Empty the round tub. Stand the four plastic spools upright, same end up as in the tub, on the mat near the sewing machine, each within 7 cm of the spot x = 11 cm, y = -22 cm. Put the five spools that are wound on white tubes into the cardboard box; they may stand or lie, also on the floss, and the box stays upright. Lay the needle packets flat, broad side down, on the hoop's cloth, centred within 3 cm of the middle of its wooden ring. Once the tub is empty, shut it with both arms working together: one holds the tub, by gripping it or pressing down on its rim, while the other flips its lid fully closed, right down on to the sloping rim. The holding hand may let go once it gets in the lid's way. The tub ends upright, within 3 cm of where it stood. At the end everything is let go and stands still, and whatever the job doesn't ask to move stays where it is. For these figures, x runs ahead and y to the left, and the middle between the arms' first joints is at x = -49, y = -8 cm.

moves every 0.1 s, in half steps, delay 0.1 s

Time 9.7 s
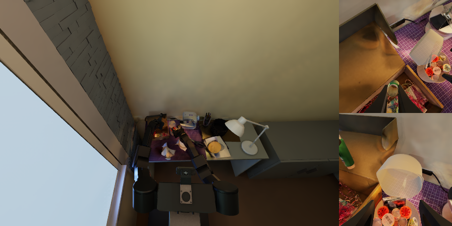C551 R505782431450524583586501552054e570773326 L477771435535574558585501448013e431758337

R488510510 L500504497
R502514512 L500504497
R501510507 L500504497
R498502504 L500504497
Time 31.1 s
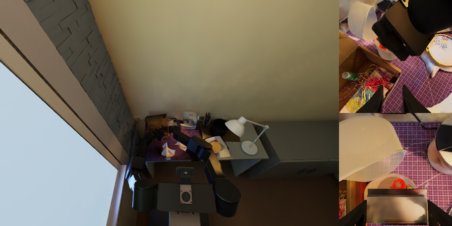C551 R507789431496584554600502505069e564734357 L483777410558564550565500424023e420765319

R511490507
R512492508
R513492510
R515492509
R512492508
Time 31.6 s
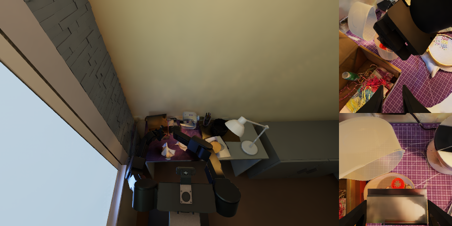C551 R508788431496584555600501505069e565734357 L483777410558564550565500424023e420765319

R508492506
R500496503
hold
hold
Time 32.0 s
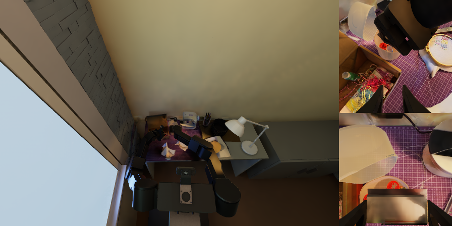C551 R509788431497583555600500505069e566734358 L483777410558564550565500424023e420765319

hold
R507492487
R516484472
R527488454501494502500
R534498441500488500500
R527504444498488501500
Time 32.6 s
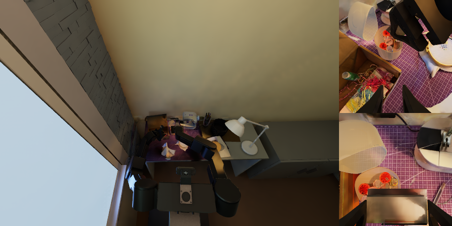C551 R515783426497582557600499507069e575734357 L483777410558564550565500424023e420765319

R523518437497486503500
R523518430497484503500
R532518432498486501500
R530524442498490501500
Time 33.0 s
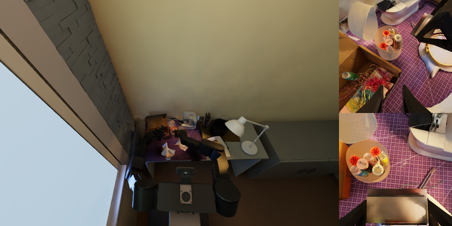C551 R522784415492582556599499515069e587736353 L483777410558564550565500424023e420765319

R518526449498490501500
R510526456496490501500
R512522464497494500500
R514518473498496501500e522522479
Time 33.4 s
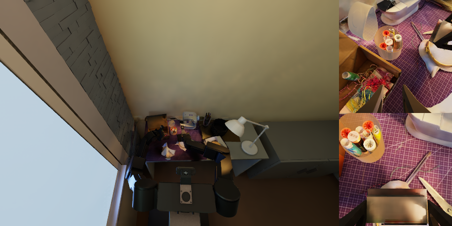C551 R525787408489583555598499520069e595739350 L483777410558564550565500424023e420765319

R505518478e515522483
R506520479
R504510486497498503500
R509512485
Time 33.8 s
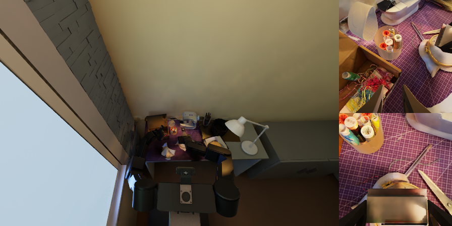C551 R526790405488583555597499523069e597741347 L483777410558564550565500424023e420765319

R510516484
R508518481498498501500
R503512485
R504510489
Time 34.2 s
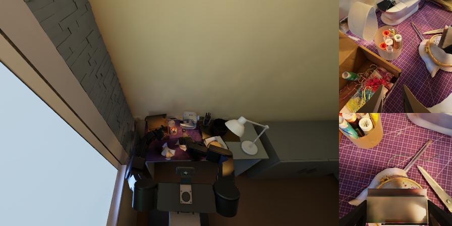C551 R528791403487583555597499524069e599741346 L483777410558564550565500424023e420765319

R501508494
R501508494
R501508494
R501506494
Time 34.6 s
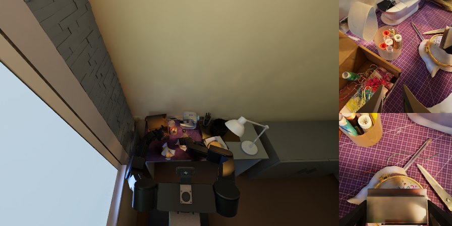C551 R528792402487583555597499524069e600742346 L483777410558564550565500424023e420765319

hold
hold
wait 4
R504514499 L517500512500496500505
R509530498 L534502526500492500505
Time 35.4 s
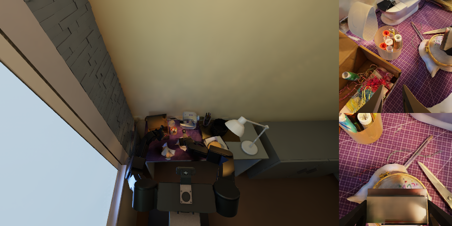C551 R528792402487583554597499525069e600743345 L483777410558564550566500425024e421766320

R510536497 L559498537500492500500
R513530500 L585500541499494496500
R511520504 L592488549502496496500
R508520504 L580492551502494496500
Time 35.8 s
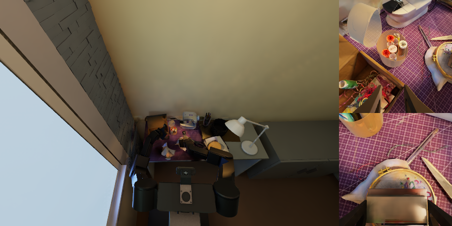C551 R528797401486583555597500526069e600745343 L490779416553566554571500430027e428767324

R507522502 L574500550500492497500
R505518503 L568504540499494498500
R504512505 L566514537
R501506504 L557524541
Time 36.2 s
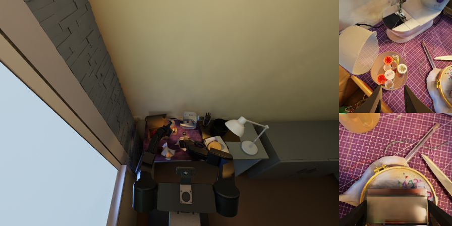C551 R529800401486583555597499525069e600747342 L502781425550564558575500434027e439766331

R500502503497502500514 L546534537
R500502503497502500509 L545532530
R498484501 L532516518
R500470500 L525498508
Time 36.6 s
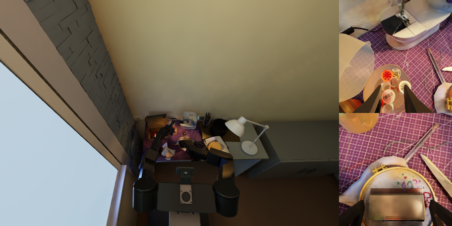C551 R530800401487583554597499524079e601746342 L506789431550566557576499435027e443765335

R501446504508494504495 L521486506
R504428512517488505495 L521484506
R512446511513492503495 L521484506
R507454512511492504495 L521484506
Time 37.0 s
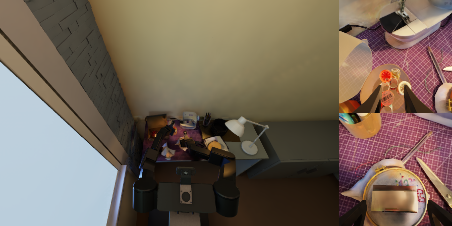C551 R531793400484581556596500527073e604744342 L506789431550566557576499435027e444765336

R500456510511490504495 L518488503
R507454512511492504495 L511494501
R509460514510494502495e519492492
R505468509507496502495e513496494
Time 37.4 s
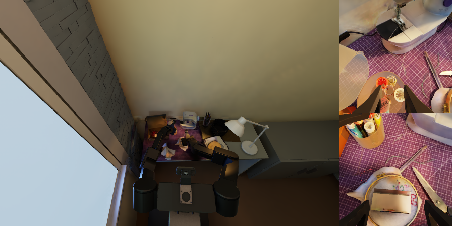C551 R532785403478576561594499534064e608741341 L508787431550565557575499434027e445764337

R501478504505498503495
R503484500504496502495
R504482502504496502495
R505478506504498502495
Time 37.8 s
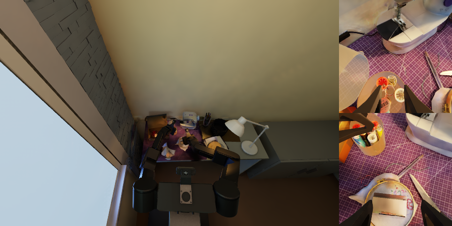C551 R533782403476574563593500536057e610740340 L508787431550565557575500434027e445764337

R504478505504498502495
R501482504504498502495
R501488502503498500495
R500490503502498499495
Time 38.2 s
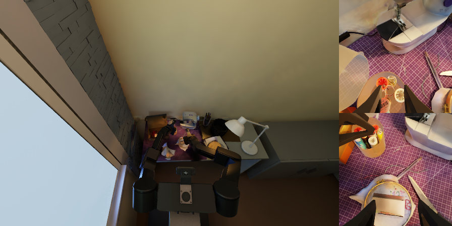C551 R533781403475573564593500537049e612740340 L508787431550565557575499434027e445764337

R500492503500500500495
R500492503500500500495
R500490503503498500495
R500492503
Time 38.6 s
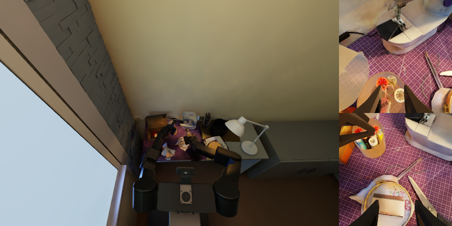C551 R533780404475572564593499537041e612740340 L508787431550565557575499434027e445764337

hold
hold
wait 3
L507508505500500500495
L513514510500500500495
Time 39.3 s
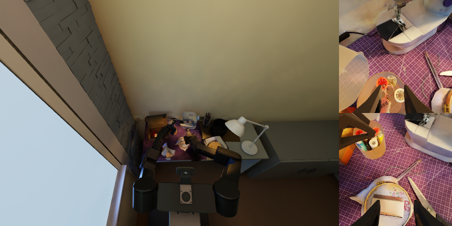C551 R533780404474572564593499538040e612739340 L509787432550565557575500434026e446764337

L516516513500500500495
L513516513500500500495
L505520509498498501495
L501524504
